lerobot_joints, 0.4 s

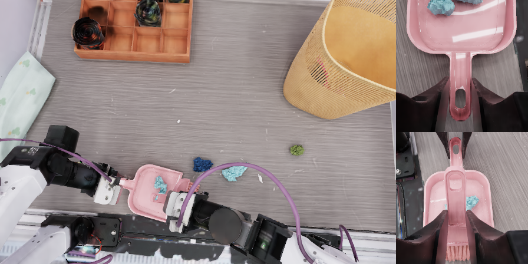R joints 70 74 31 23 -7 -2, 106 64 133, 18 92 -35, 98 -20 -1, 22. L joints 1 72 34 -64 45 108, 136 211 52, -14 -71 -69, -98 21 -1, 25. Camera 161 -1 751, 18 1 -98, 7 -100 0
{"right_j1.pos": 70.5, "right_j2.pos": 74.2, "right_j3.pos": 30.8, "right_j4.pos": 22.7, "right_j5.pos": -6.5, "right_j6.pos": -2.2, "right_grip.pos": 25, "left_j1.pos": 1.3, "left_j2.pos": 72.4, "left_j3.pos": 34.0, "left_j4.pos": -64.1, "left_j5.pos": 44.6, "left_j6.pos": 108.4, "left_grip.pos": 29}

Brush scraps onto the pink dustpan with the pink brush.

{"right_j1.pos": 70.9, "right_j2.pos": 67.9, "right_j3.pos": 40.0, "right_j4.pos": 10.9, "right_j5.pos": -6.2, "right_j6.pos": -2.2, "right_grip.pos": 0, "left_j1.pos": 1.2, "left_j2.pos": 72.1, "left_j3.pos": 33.9, "left_j4.pos": -64.3, "left_j5.pos": 44.9, "left_j6.pos": 108.1, "left_grip.pos": 0}
